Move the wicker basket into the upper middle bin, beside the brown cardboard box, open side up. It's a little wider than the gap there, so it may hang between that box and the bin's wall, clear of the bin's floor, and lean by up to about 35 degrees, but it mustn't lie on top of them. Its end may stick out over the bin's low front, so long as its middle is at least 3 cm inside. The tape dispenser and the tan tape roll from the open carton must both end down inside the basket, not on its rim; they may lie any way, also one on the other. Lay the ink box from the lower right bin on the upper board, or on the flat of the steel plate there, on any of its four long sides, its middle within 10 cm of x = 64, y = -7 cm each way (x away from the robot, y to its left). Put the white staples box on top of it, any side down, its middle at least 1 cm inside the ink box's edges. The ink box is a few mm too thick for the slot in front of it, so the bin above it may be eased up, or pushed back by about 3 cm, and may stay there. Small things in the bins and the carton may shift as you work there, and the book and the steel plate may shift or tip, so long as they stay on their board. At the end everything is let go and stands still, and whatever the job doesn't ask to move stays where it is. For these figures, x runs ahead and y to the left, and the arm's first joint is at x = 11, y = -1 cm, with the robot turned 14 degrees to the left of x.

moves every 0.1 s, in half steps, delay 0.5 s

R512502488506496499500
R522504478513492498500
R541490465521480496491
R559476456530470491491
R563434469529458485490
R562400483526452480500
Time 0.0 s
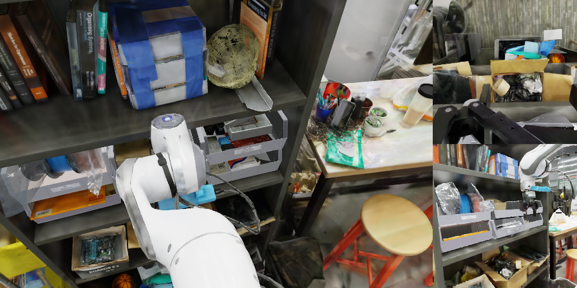C549 R477704361503600491404500473088e511615253

R558370496519446475493
R554356504510442469500
R553346512506440467493
R550342517505440464500
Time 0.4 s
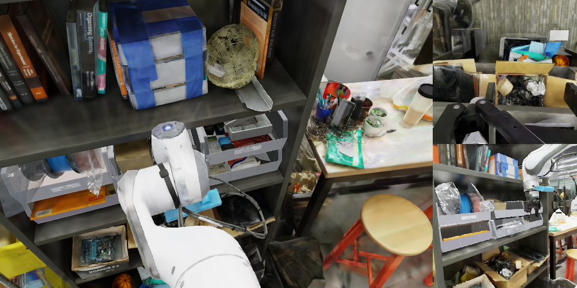C549 R482703358507600498407505465078e513618246

R551342520503440464494
R551342520503440464500
R550342526503440464492
R549344529503440464500
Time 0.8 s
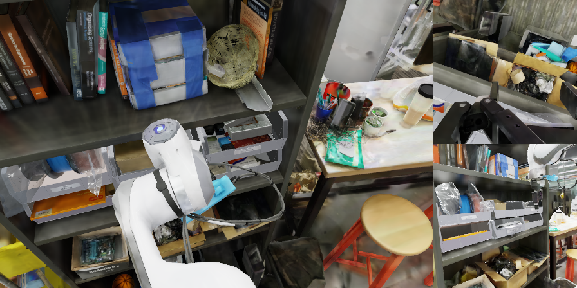C549 R490686358517598512421521443071e517624235

R550346540502440466492
R548348549504440466500
R545352563504440466492
R543354573506440467495
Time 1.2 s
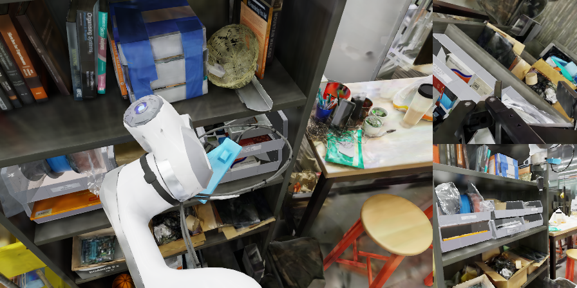C549 R497663361530593524447536423064e520625235

R537364586506442469492
R531370599507442471495
R522396612507450475494
R514418621506456479500
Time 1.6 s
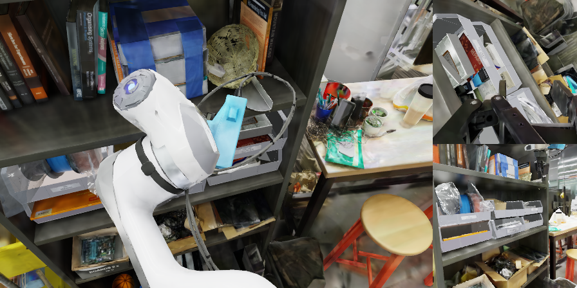C549 R504641367536585538480547414055e523625237

R506448623505466483500
R500468624505474485500
R497478605504480489500
R494482586502486490500
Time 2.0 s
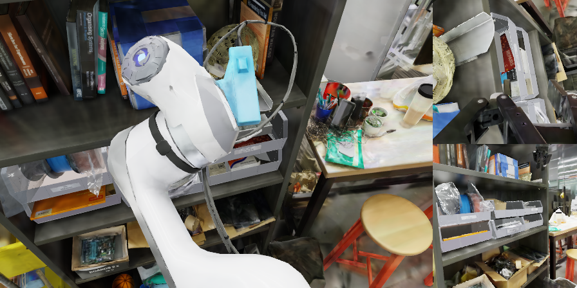C549 R510622377535578552513551415046e526623242

R496482556501490494500
R498480534503494494500
R500480520503494496500
R501480514503496496500
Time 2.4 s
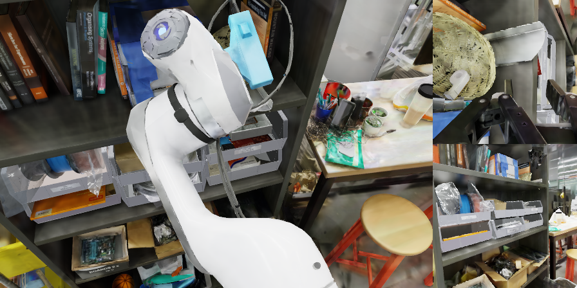C549 R512616393531574560531552420043e527619251

R502482513
R502484513
R500488512
R500494510
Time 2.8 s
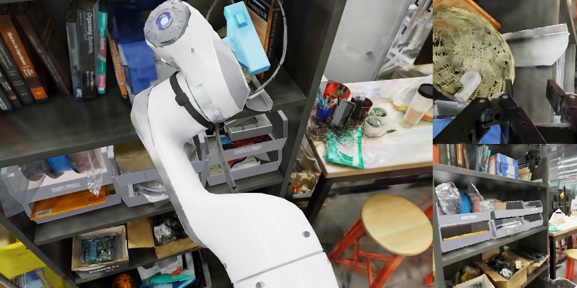C549 R511616400531573561535550421043e525617256

R499498506
hold
hold
hold
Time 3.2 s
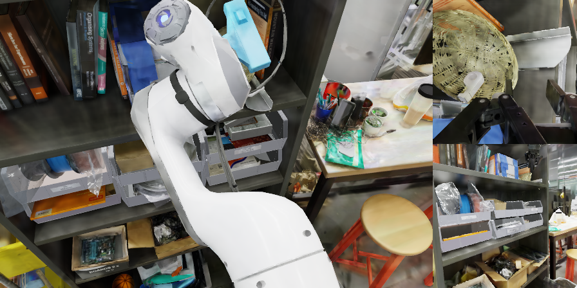C549 R511614401531573562536551422043e525617257

hold
R504512509
R509522518
R516542535502500500500
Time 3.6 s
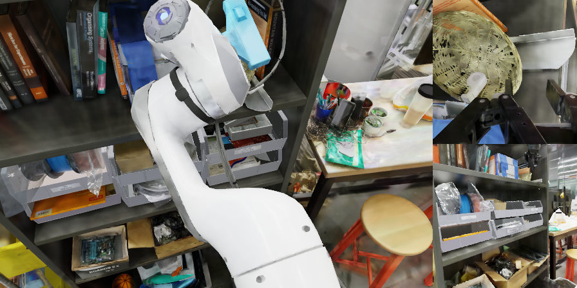C549 R511613402531572562537551422043e525616258

R520560548
R520568548
R519566542502502500500
R516556533
R513548527
R512542523
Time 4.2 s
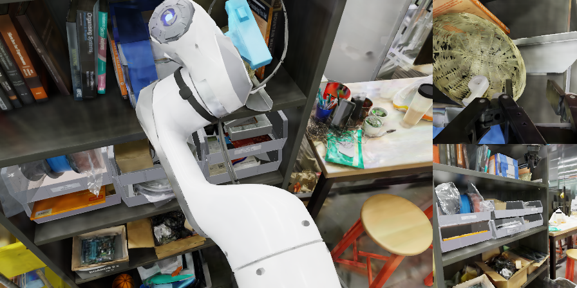C549 R513615406531572563537551423043e525616259

R512540521
R510530512
R506522503501504504500
R503514496501504504500
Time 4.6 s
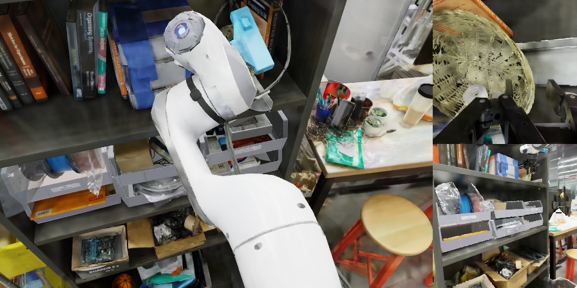C549 R516624413531571563538551423043e524615262

R501510494501504504500
R501510494501504504500
R501510494501504504500
R501510494
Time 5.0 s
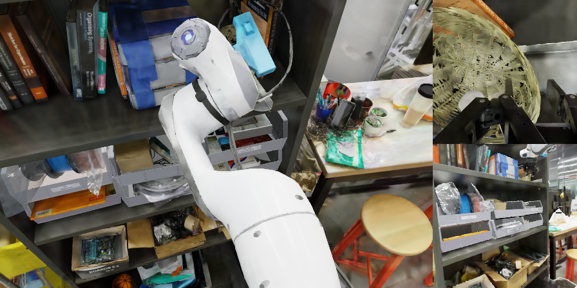C549 R517628417531571563539551423043e524615263

R501508494
R501504494
R503502494
R501500496
hold
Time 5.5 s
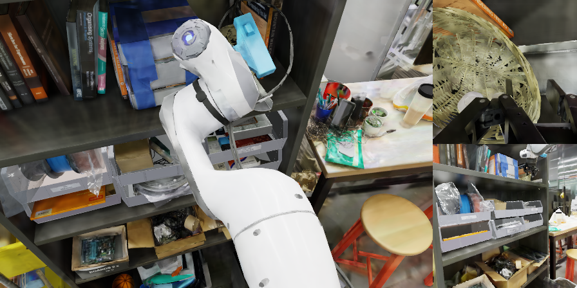C549 R517629417531571563538551423043e524615264

hold
hold
hold
hold
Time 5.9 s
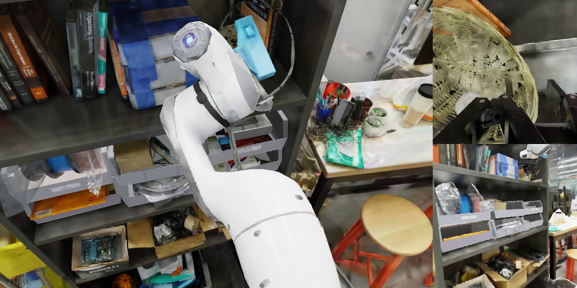C549 R517630416531572563536552423043e524615263

hold
hold
hold
hold
R502500500500500500460
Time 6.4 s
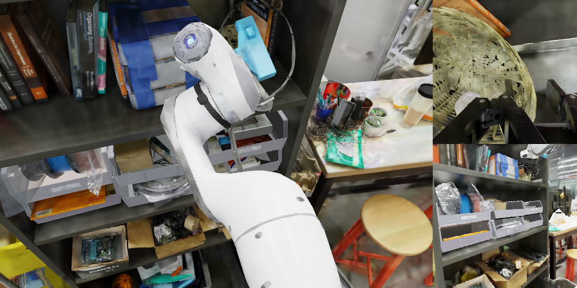C549 R517630416531571563536552423043e524615263

R500500500500500500460
R500500500500500500460
R500500500500500500469
R500500500500500500478
R502500500500500500487
R502500500500500500493
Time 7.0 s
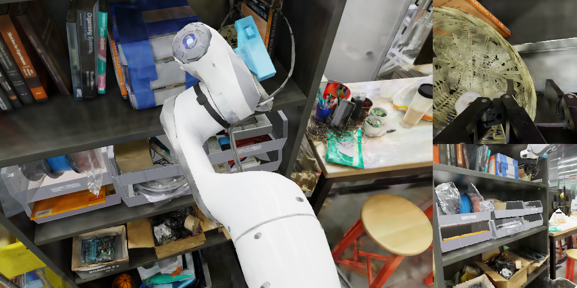C549 R517629416531571563536552423036e524615263

R502498500500502500493
R506484489502500502493
R508470479
R515458454501498506493
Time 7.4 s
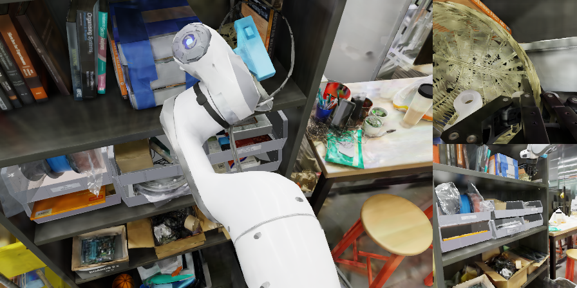C549 R517629416531571563537552423007e524615262

R519450430501498508493
R527454395494494511493
R534462370488490512493
R535472354486488512493
R536478348484486511493
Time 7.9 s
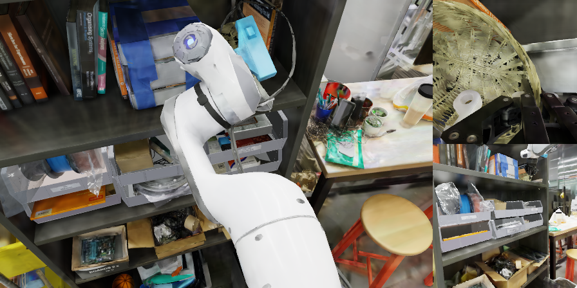C549 R518628415531571564536553423006e525616261

R531486343483484513493
R525492342481484513493
R514498336479484512493
R505502330477484512493
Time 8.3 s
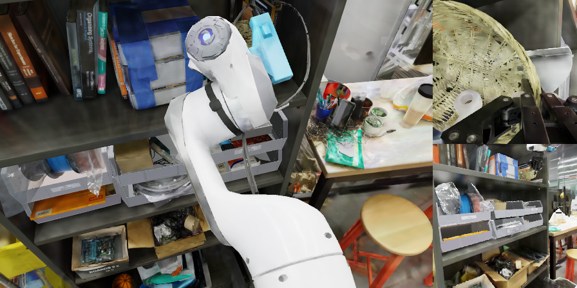C549 R522622405528573563533554423006e528618255

R497506329477484512493
R495506328477484512493
R488522345479486512493
R480538364482486511493
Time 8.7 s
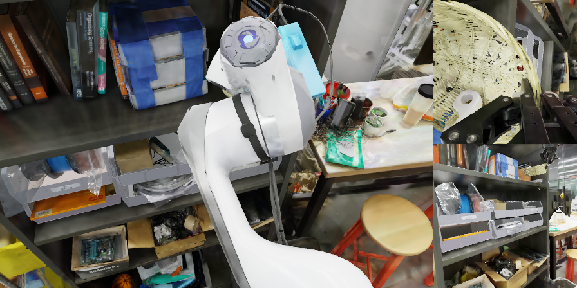C549 R529618380520579557532550420006e535627241

R466572400484488509493
R455604427487490506493
R442636453489492504493
R433658465491496504493
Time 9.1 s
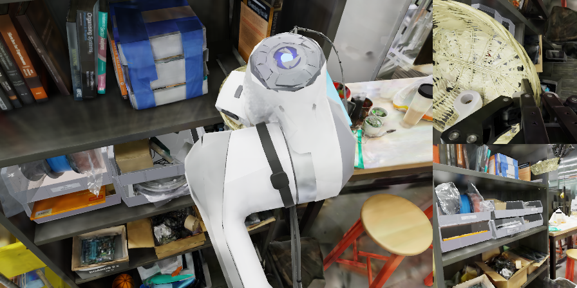C549 R529619355512586549533543416006e538636231

R425660476495496505493
R419656485501496508493
R409634497510496510493
R397614507516498511493
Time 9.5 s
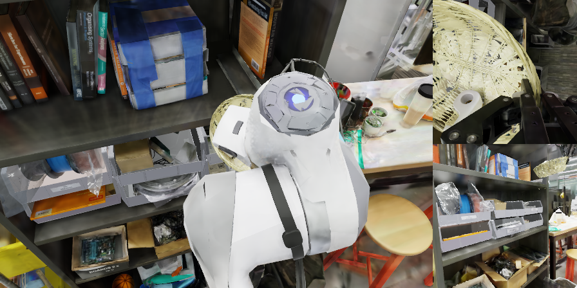C549 R524628340507590543534538414006e539644224

R393590517523498510493
R392572521523498510493
R409552518521496510493
R426536513517496509493
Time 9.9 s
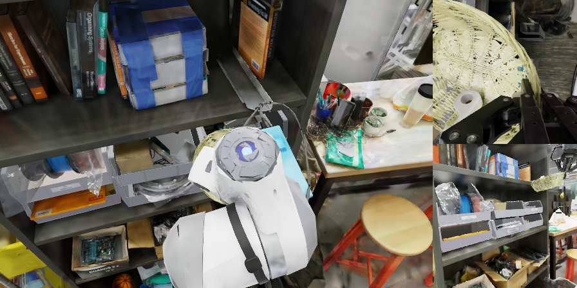C549 R514651337507592538535534412006e541653218

R450518505511494508493
R468504498506494509493
R478496496504494509493
R483492495504494509493
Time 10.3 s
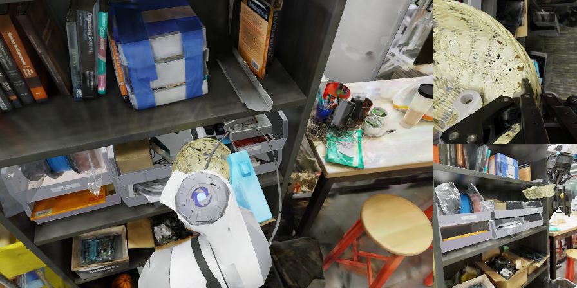C549 R499665340505589546533542415006e541660214

R483492495503494507493
R485494495503494507493
R487494495501494506493
R491496496501496504493
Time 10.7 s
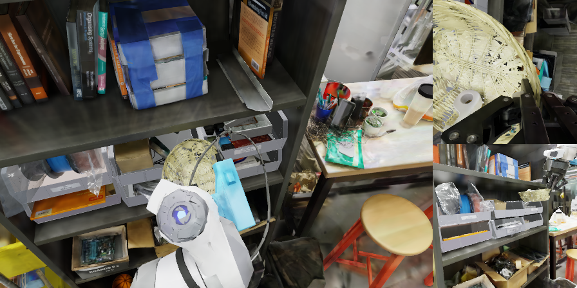C549 R494669342504587550532546417006e541662212

R496498499
hold
hold
hold
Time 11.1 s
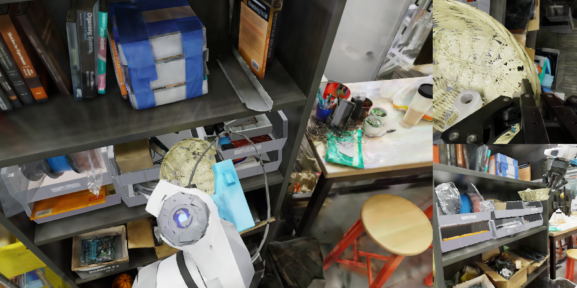C549 R492669342502586551533547418006e542663213

hold
hold
hold
R497502518
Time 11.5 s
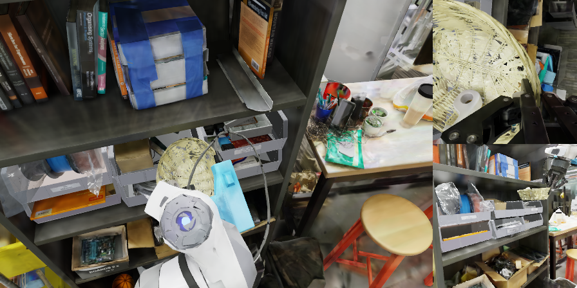C549 R491668341500586551533549419006e544664213

R490504533504498499493
R480508565507498497493
R471512590509498496493
R467514614512498492493
R464518630512498492493
R460518637510498490493
R462520641510498490493
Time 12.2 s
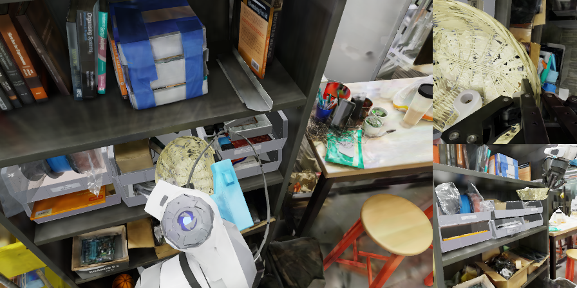C549 R490668344498585553533551420006e544663214

R465522636510500492493
R472520629508500491493
R480520620506502491493
R483520613505504493493
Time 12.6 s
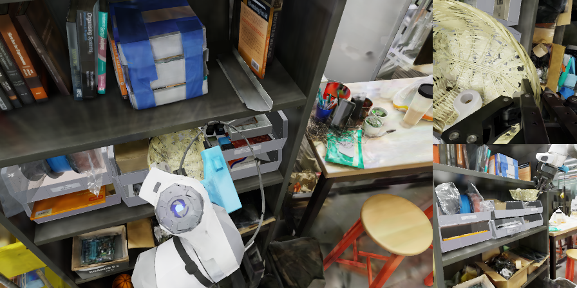C549 R483670358496580560535557426006e542653219

R489526592503504494493
R495530572501504494493
R501532551
R505530538501502496494
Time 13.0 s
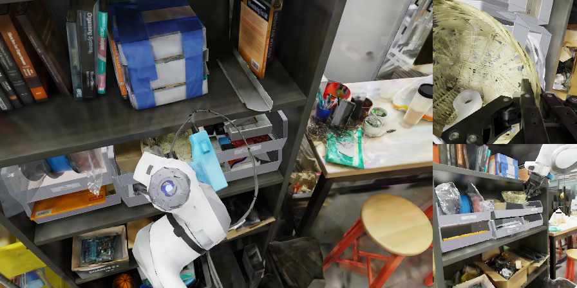C549 R476674375494576564537562430006e536636229

R507520526
R507512518
R506508511501500494494
R505506507501500492494
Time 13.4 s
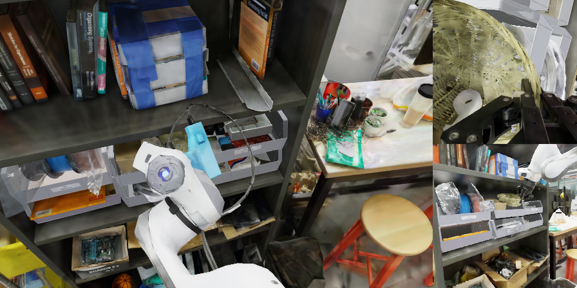C549 R473678387494575565536563431006e529626239

R505504507501500492494
R505504507501500492494
R505504507
R503504505
